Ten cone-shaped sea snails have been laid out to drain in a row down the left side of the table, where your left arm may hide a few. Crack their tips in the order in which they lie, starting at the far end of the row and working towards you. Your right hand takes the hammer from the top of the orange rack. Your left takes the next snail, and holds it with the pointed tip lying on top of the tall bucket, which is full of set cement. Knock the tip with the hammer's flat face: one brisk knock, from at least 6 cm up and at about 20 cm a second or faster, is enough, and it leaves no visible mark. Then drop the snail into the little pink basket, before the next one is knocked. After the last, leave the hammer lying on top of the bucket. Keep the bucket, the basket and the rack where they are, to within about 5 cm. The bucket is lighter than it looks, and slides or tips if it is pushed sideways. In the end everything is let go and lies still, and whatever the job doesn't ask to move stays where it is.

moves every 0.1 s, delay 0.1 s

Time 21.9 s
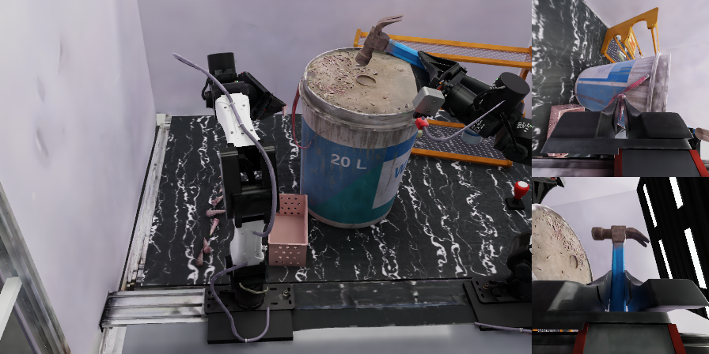C540 R576628495425468557531406488025 L511673524553540575552415509012

L500492507505501501490
L499499505
L499503504
L500504503
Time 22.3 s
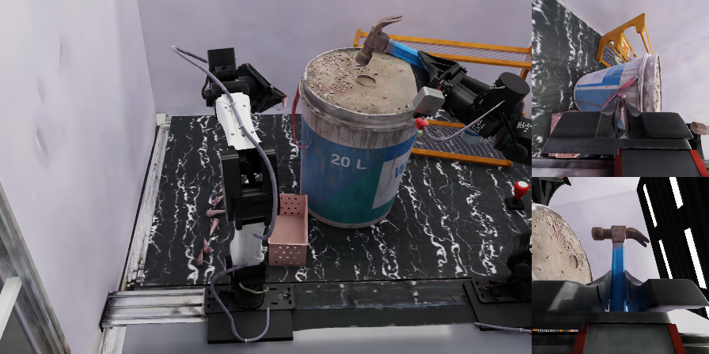C540 R576628495425468557531406488025 L511669525553534577553415501012

L500505502
L499503501
hold
hold
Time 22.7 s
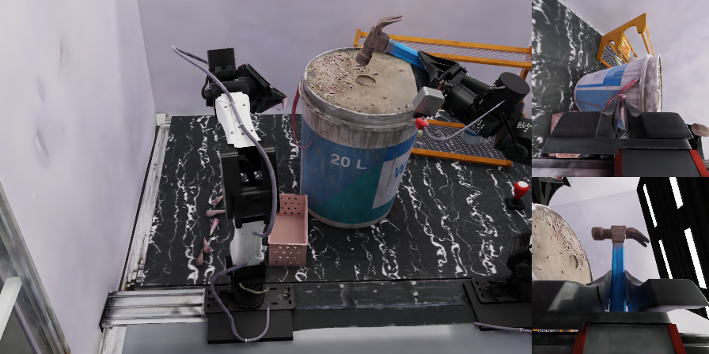C540 R576628495425468557531406488025 L511670526553535577553415502012

hold
L500502499
L500502499
L500502499
L500502499
L500502499
L500502499
L496507502499498502490
L491511504499496504490
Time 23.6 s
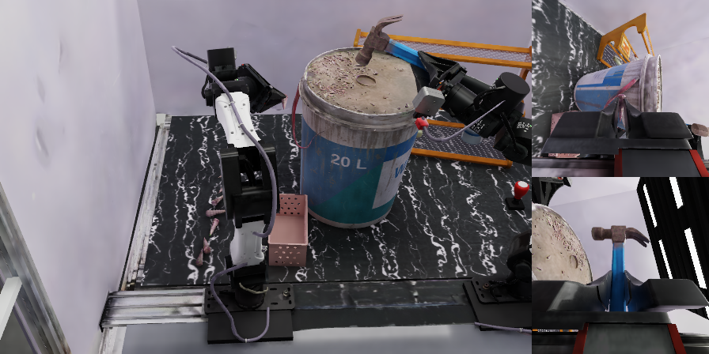C540 R576628495425468557531406488025 L511670526553535577553415502012

L481531512497493512490
L473551520495491520490
L468573526492491528490
L467589527489492533490
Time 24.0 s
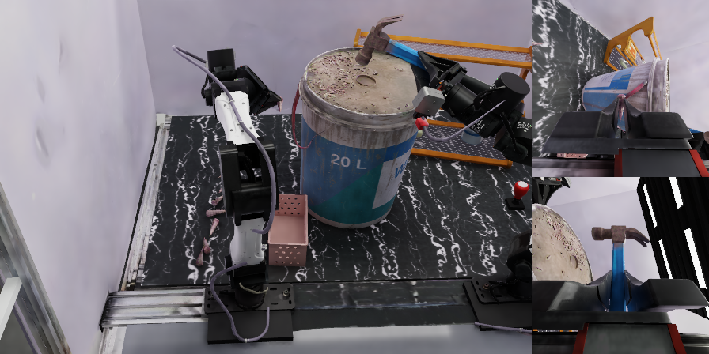C540 R576628495425468557531406488025 L507675530547541579561421505012

L470596525488495537490
L474596524488498540490
L476592522490500541490
L476588521491502541490
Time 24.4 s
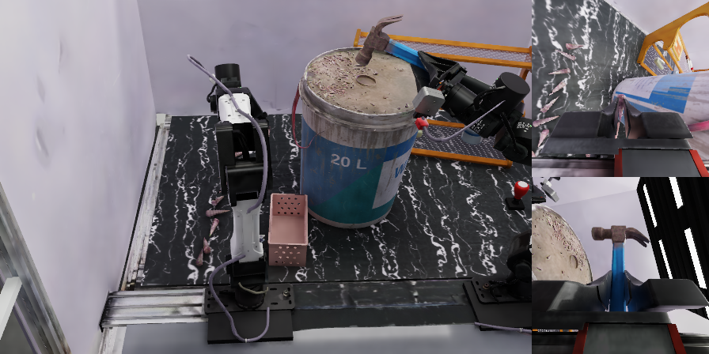C540 R576628495425468557531406488025 L501702537529563572582445516012

L477581518493502538490
L478574516494503536490
L480563513496503531490
L483555511497502527490
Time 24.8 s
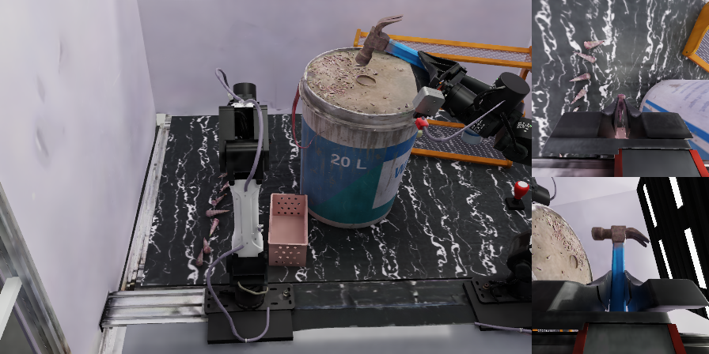C540 R576628495425468557531406488025 L498727542510578562596476515012

L485545508499501522490
L488538505500501518490
L490528502501500512490
L491520501501499509490
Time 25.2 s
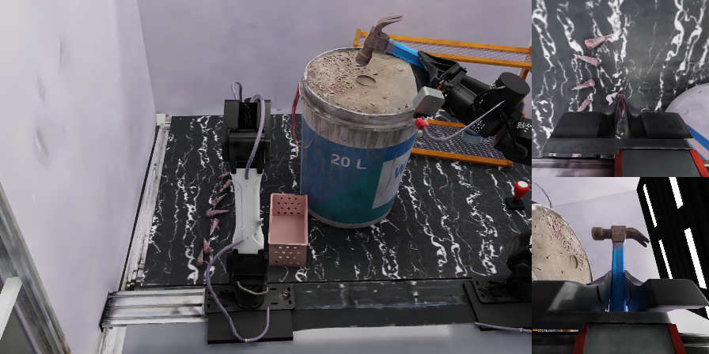C540 R576628495425468557531406488025 L496741544498581559599494512012

L493515500501499506490
L495513498501499505490
L496512496500499504490
L497511495500499503490
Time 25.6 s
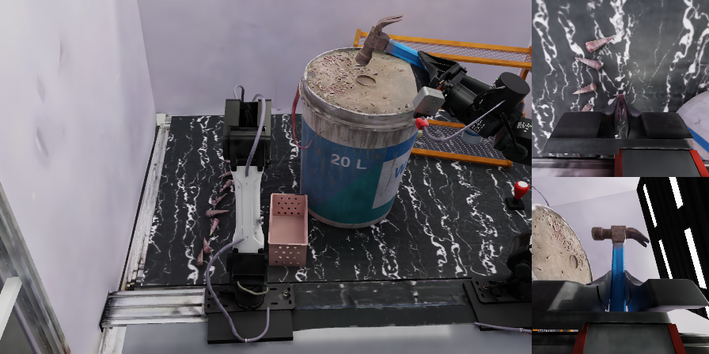C540 R576628495425468557531406488025 L495744545495580560599497511012

L497510495500499503521
L497509494500499503521
L497510494499499503519
L497509493499499503500
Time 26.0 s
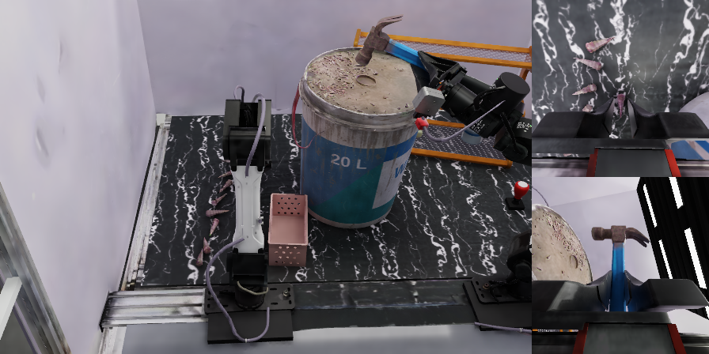C540 R576628495425468557531406488025 L494744545495579561599498511031

L498507495499499503500
L499505497
hold
L499490500499499500500
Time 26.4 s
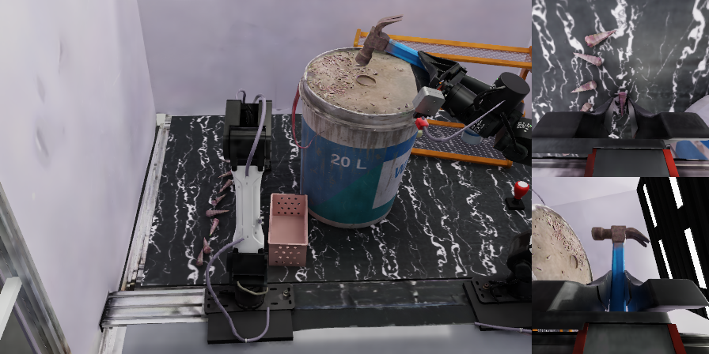C540 R576628495425468557531406488025 L494746544493580560599500512032

L499480500
L500476500490500499500
L500470502483500498500
L500473504477500497500
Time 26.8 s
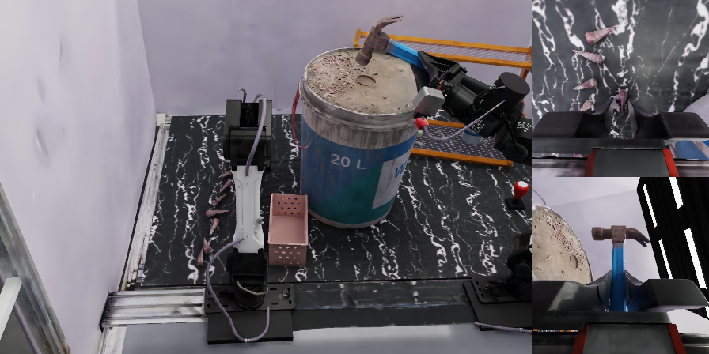C540 R576628495425468557531406488025 L494744544492582557599501512032

L500489494469500496500
L499506479462500496500
L500510471460500495500
L499505470461499494500
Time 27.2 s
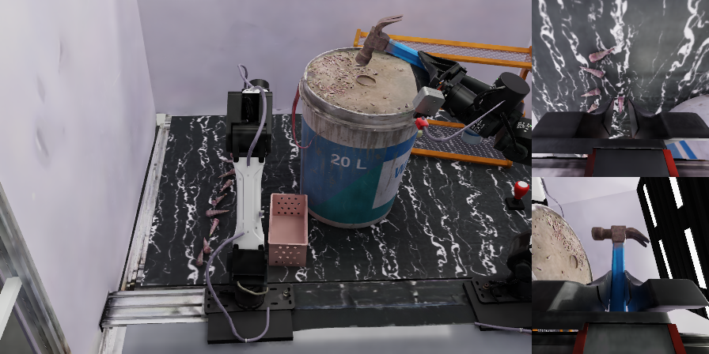C540 R576628495425468557531406488025 L495739551493591540599503511032

L499499471464498494500
L498496472468498494500
L498496470471498494500
L499494470476498495500
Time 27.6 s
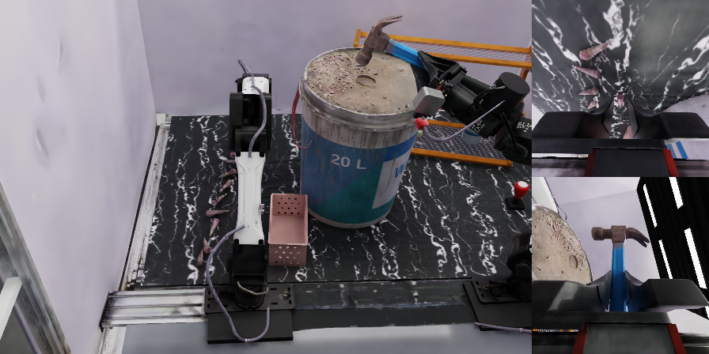C540 R576628495425468557531406488025 L495741551495599514599504510032

L498492472480498495500
L498490475485498496500
L498489479489498496500
L498490482492498496500
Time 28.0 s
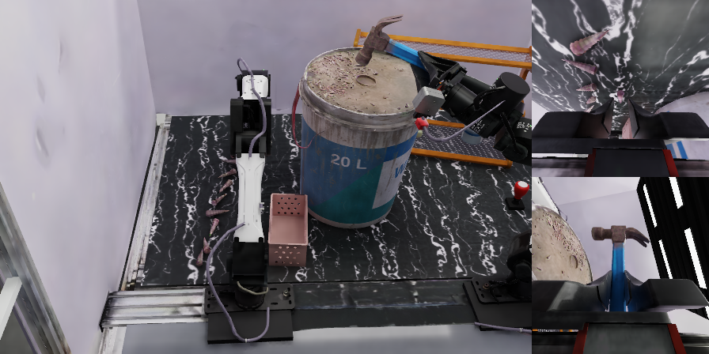C540 R576628495425468557531406488025 L495742548496600501599504510032

L498491486494498496500
L498491488495498497500
L498492490496498497500
L499494492497499498500
